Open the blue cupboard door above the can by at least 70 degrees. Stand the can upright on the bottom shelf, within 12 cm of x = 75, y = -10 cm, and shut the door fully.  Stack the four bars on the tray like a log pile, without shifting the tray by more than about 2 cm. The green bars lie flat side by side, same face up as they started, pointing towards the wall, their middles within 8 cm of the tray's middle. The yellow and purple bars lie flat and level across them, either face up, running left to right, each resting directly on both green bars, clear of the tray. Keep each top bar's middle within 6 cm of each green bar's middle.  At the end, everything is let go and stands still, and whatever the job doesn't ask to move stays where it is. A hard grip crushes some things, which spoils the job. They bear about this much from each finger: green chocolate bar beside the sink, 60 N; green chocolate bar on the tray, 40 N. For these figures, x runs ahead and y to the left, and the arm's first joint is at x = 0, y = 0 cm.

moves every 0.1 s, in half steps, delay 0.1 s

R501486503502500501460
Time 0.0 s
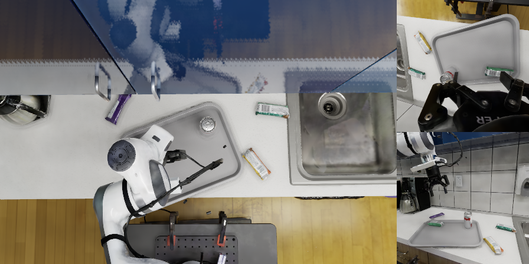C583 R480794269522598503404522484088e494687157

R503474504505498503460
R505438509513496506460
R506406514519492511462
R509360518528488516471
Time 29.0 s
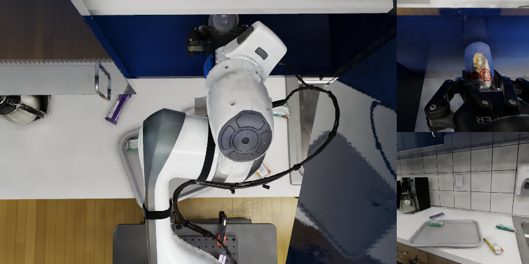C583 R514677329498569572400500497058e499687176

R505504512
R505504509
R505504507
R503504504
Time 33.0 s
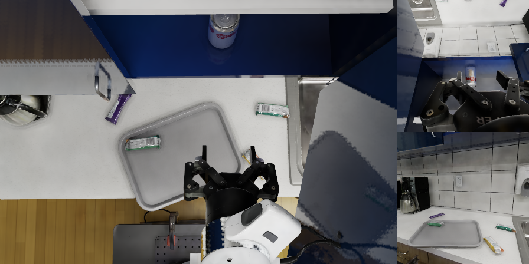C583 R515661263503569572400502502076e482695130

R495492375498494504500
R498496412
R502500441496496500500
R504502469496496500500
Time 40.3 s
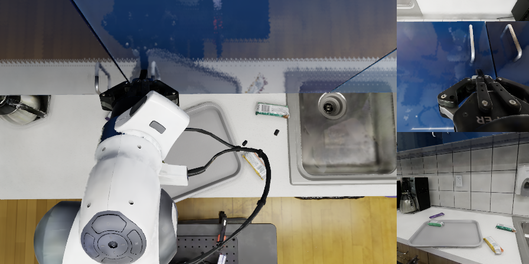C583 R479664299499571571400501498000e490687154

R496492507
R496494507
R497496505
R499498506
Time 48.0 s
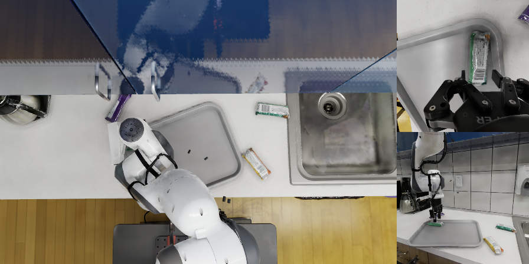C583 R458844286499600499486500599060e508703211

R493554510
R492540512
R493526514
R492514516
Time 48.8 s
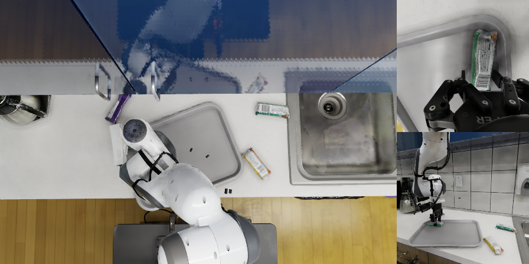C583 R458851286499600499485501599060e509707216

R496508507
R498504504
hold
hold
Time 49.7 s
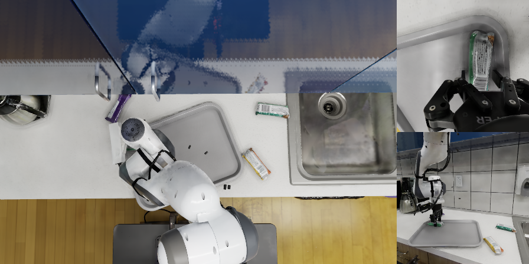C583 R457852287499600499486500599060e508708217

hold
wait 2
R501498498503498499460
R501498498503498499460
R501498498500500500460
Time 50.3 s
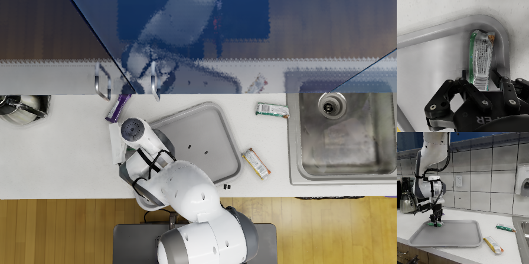C583 R457852287500600500485500599053e508708217

R499498497500500500460
R499498497500502500461
R499498497500502500463
R499498497500500500463
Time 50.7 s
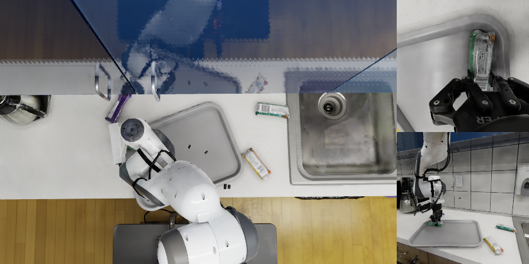C583 R457852287500600500485500599037e508708217

R499498497500500500463
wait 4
R501476498
R501454498
R508418493500486500490
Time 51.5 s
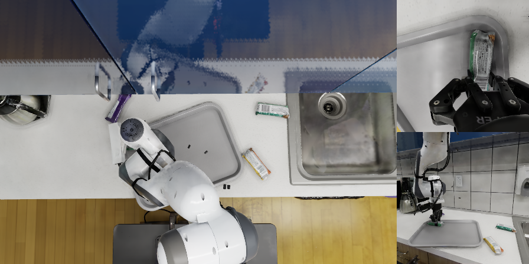C583 R457851287500600500486500599037e508707216

R519390489500470500490
R541412480500434500490
R562446474501402498490
R572484466499382497490
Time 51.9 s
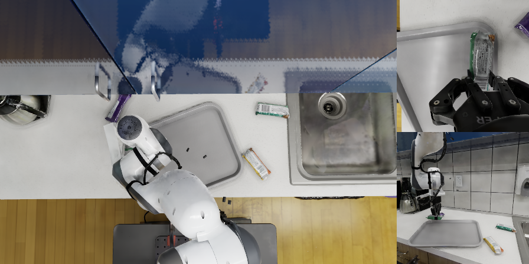C583 R458838288500600501468499595037e509701209

R573504465496372500490e536486468
R569508469497368501490e539492475
R565506476499364502490
R563502480503372504490
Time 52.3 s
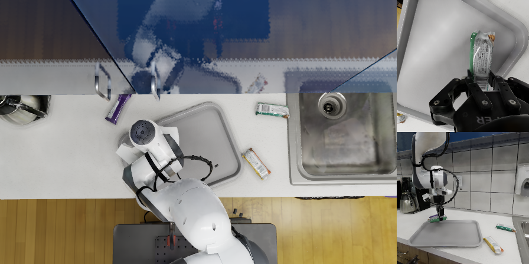C583 R469838282501600498419502559037e513699203

R564500482503380504490
R554516486505414504490
R542532492505442504490e532510502
R519554498505468504490
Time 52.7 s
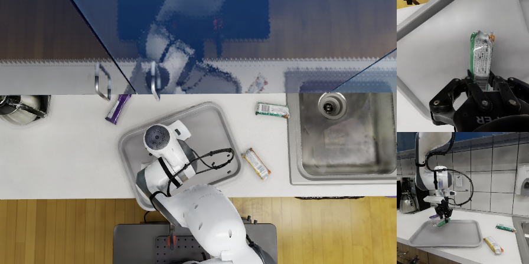C583 R479840279502600498401502511037e518698200

R502570505504480506490
R490566511503488508490
R483560512503494508490
R483540516503496508490
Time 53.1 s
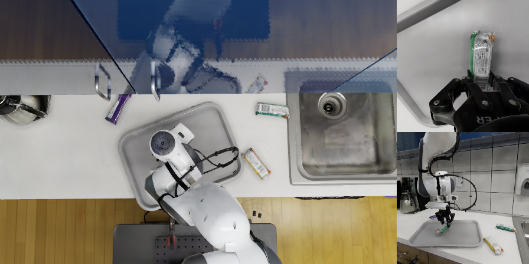C583 R482848276503600499400503500037e520700203

R485524522503498508490
R488512525504498506490
R489506526504498506490
R490506524505498504490
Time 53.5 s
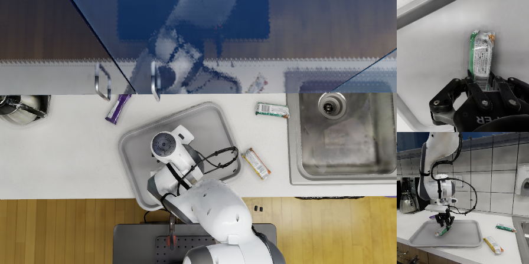C583 R481851276502600498400502500037e521703206

R489506523505498504490
R490506520
R491506513
R496504507
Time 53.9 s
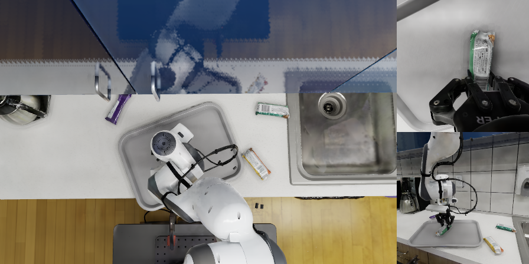C583 R480851278501600500400501499037e522704207

hold
hold
hold
R501496498
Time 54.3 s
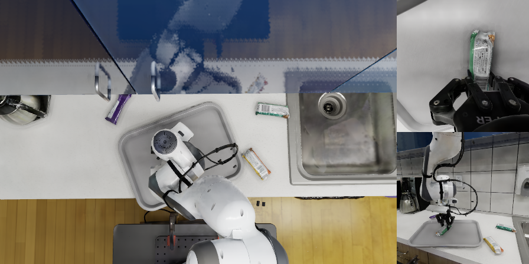C583 R480852279500600500400500499037e523705208

R501496498
R501496498
R501496498
R501496498
R501496498
R501496498
R503496499500500500528
R503496499500500500528
R504498497500500500528
R504498497500500500521
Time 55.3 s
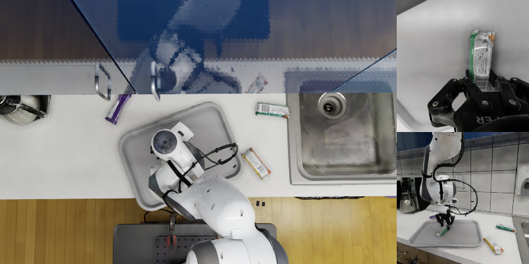C583 R480852279500600500400500499048e523705208

R502498496500500500512
R500500496
R500500496
R500500496
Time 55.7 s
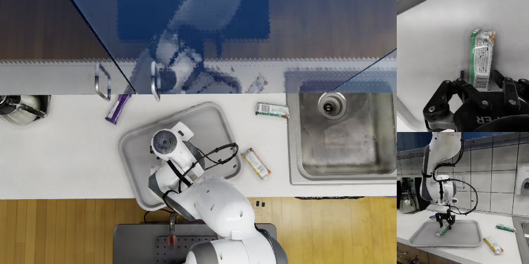C583 R480851279500600501400500499064e523704208

R500500496
R500500496
hold
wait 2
R500482500
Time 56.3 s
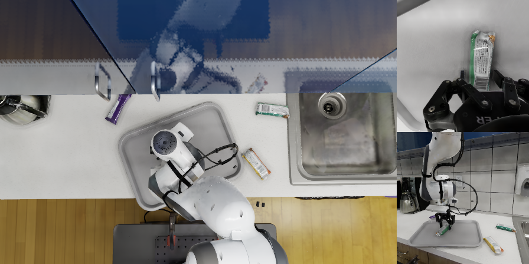C583 R480852279500600500400500499064e523704208

R500466500
R502432501
R509408500
R552410512498476495500
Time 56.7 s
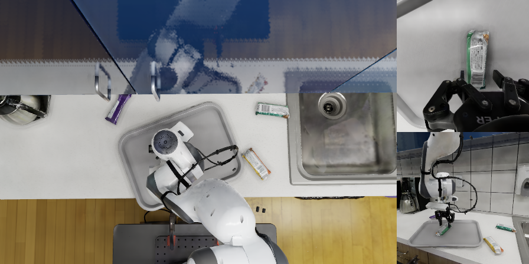C583 R478846280497600501400497501064e523702204

R591424524497456492500
R634456541499434493500
R654478558496420498500
R661492572496412503500e592542507
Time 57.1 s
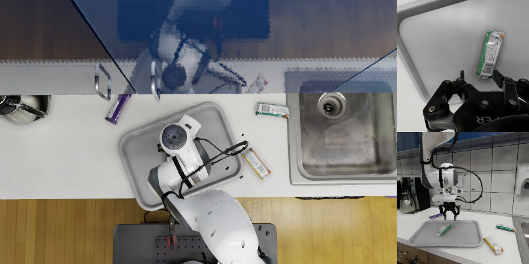C583 R491836283501600501402502480064e523697195

R660500583496408505500e607558517
R657506588495406506500
R656512590495406506500
R656516590495406506500
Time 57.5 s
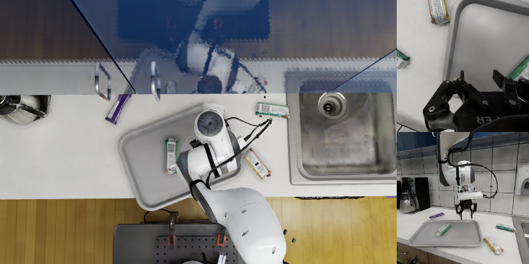C583 R517833291503600501420504440064e533701194

R658520591496406509500
R660522592496410509500
R662526593496414509500e595610542
R664528594496426507500e581612549
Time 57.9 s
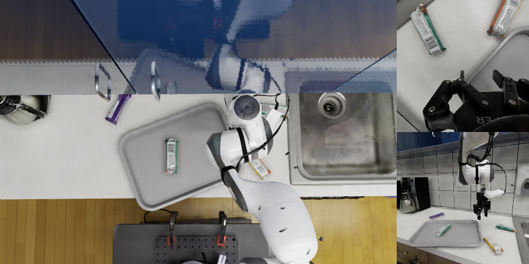C583 R541832302503600501455503410064e545710196

R664530592495436506500
R642540583496456505500
R620550574496470505500
R574570554494482504500
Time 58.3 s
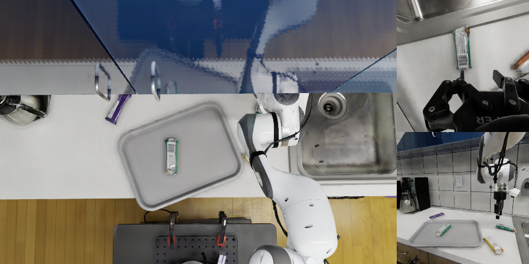C583 R564831312502600503483503402064e554721199

R540586537494490504500
R517578524492494503500
R508562515493494501500
R510542512494496499500
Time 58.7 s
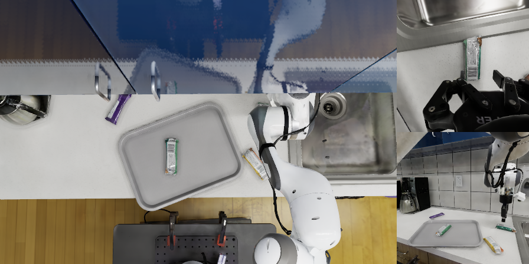C583 R570838316500600502487502401064e557729203

R512532508494496499500
R513528506494496499500
R512530503494496499500
R508528506
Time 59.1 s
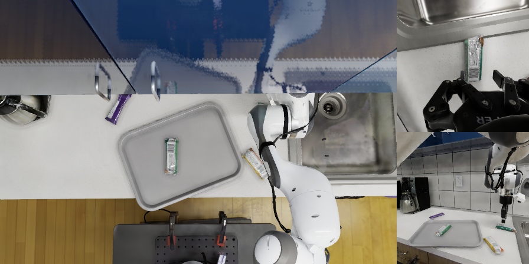C583 R570839317500600501488501401064e558731205

R505522507
R504512506
R503502504
R503496499
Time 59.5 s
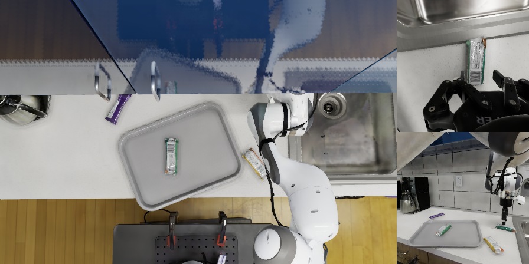C583 R571843318500600499489499401064e558734207

R501494498
R499494497
R497494496
R497496496
R497496496
R497496496
R497496496
R497496496
R502510492500498500500
R503526488500494500500
R505540489
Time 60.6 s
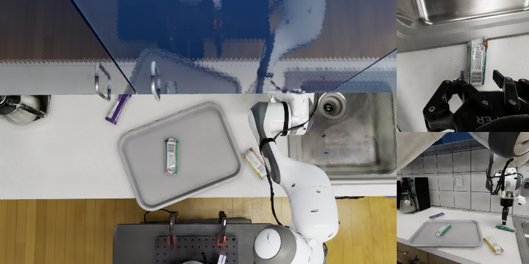C583 R572843318500600500489500401064e558734207

R507552490
R504556495
R501556503
R498544508
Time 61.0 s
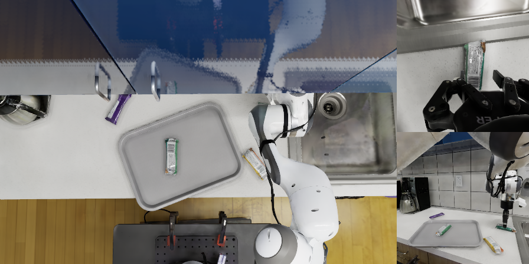C583 R573847315500600498491498400064e559735207

R497532510
R498522513
R500516513
R501516512
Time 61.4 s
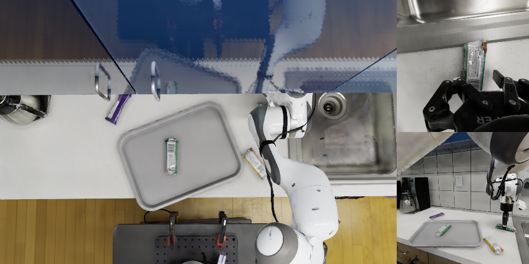C583 R572850315500600498492498400064e559737208

R501516512
R500514509
R499512506
R500508504
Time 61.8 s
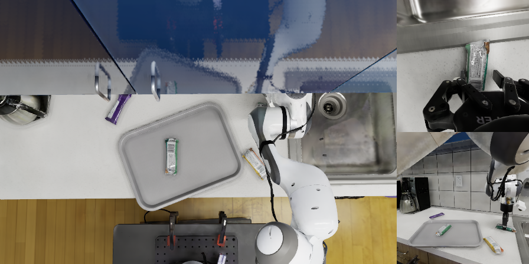C583 R572852316500600499492499400064e559738208

R501502503
hold
R503496504
R503496504
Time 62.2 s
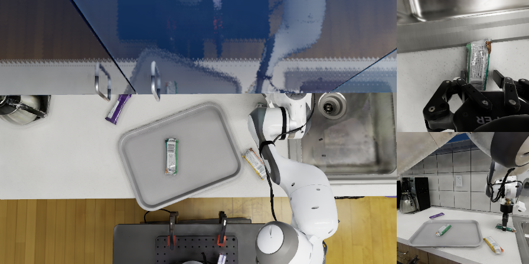C583 R572853316499600500492500400064e560738208

hold
hold
hold
hold
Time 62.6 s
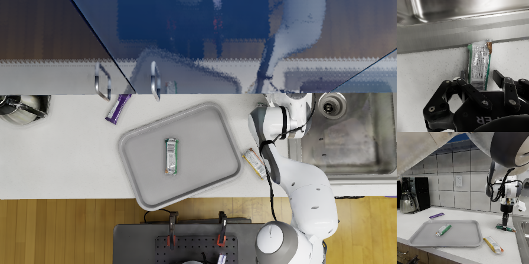C583 R572852317500600500492500400064e559738208

hold
R499500497500500500460
R499500497500500500460
R499500497500500500460
R499500497500500500460
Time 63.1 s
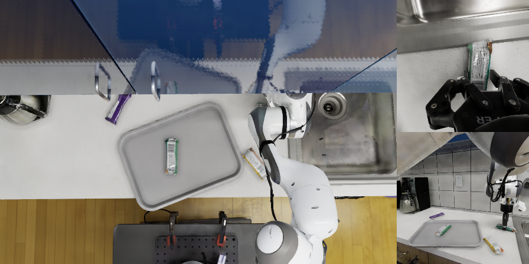C583 R572852317500600500492500400047e559738208

R499500497500500500460
R500502496500500500465
R500502496498500499466
R500502496498500499466
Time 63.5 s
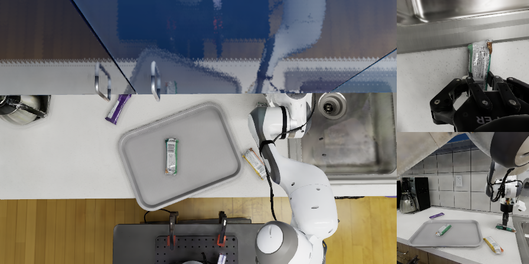C583 R572852317500600500492500400034e559738208

R500502496
R500502496
R500502496
R500502496
R500480496
R500458496
R487420489500508500490
R474384485500516500490
R431396459502544501490
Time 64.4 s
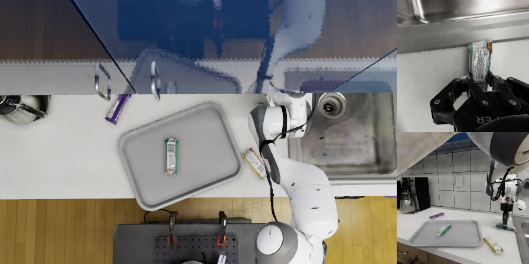C583 R572849317500600500491500400034e559736207

R391422431500568500490
R357456405498586499490
R338478394498596499490
R335484386500602500490e404366455
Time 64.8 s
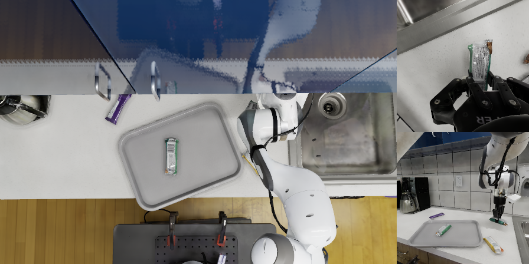C583 R558840312499600500460499408034e555725203

R339484383501606498490e390368457
R348480383500606496490
R357480383500608491490
R359480388500604491490
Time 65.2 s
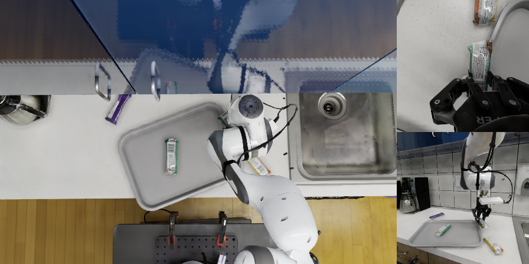C583 R532840299496600499421496439034e544712200

R360480391501600489490
R362480395501586489490
R365480398501572489490
R390492415503550490490
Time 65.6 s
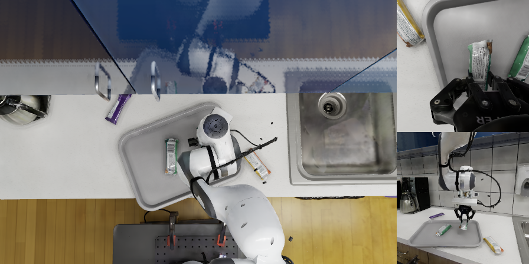C583 R508840285496600498402496481034e529701197

R418506431504532491490
R458526455504520493490
R483542476504512495490
R502546492504508497490
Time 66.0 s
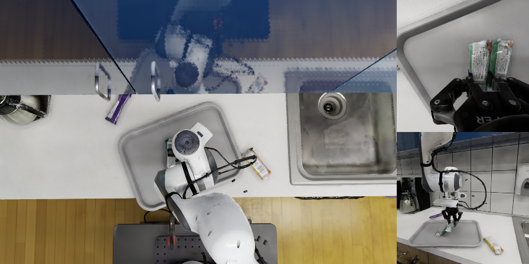C583 R494842275500600498400500496034e519696196

R502546501504506502490
R494544504503504504490e515522534
R490540506503504504490e512522535
R488526510
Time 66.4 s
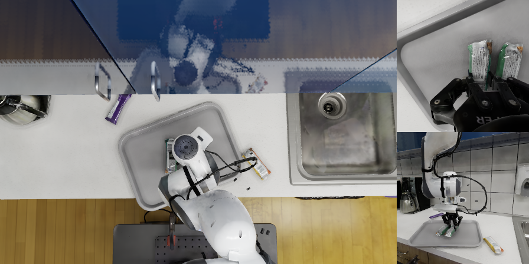C583 R496849273501600498400501498034e520698199

R489512513
R492502516
R494498517
R495498515
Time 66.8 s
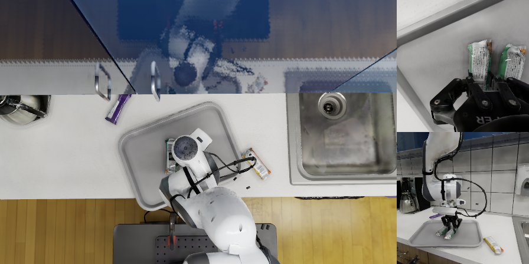C583 R495851273501600498400501498034e520699201

R493500514
R494500513
R494502508
R498502504
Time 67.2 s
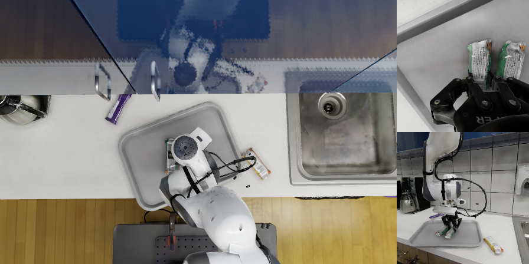C583 R495851274501600500400501499034e520700202

hold
hold
hold
hold
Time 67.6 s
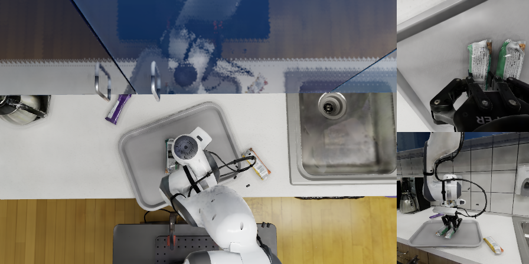C583 R495851275500600500400500500034e521700202

hold
R500498500500500500517
R500498500500500500517
R500498500500500500517
R500498500500500500510
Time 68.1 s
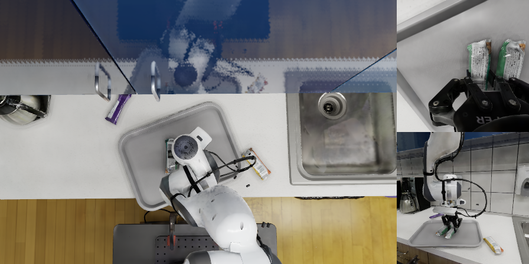C583 R495851275500600500400500500044e521700202

hold
hold
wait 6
R499482497
R499466497
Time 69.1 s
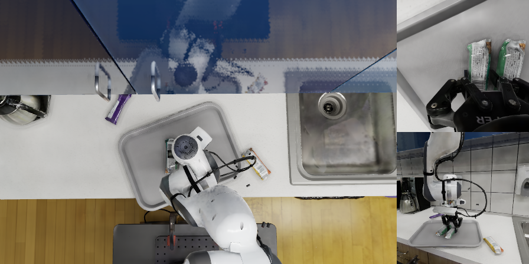C583 R495851275500600500400500500050e520700202

R502436496
R511412492
R542408483498488495500
R571416473497478492500
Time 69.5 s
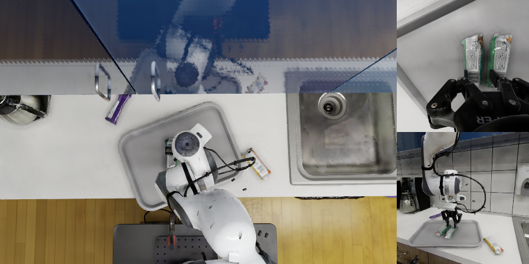C583 R492843278496600501400496501050e519697197

R619448462498462490500
R653476457498450490500
R671496455497440492500
R675504457495438496500
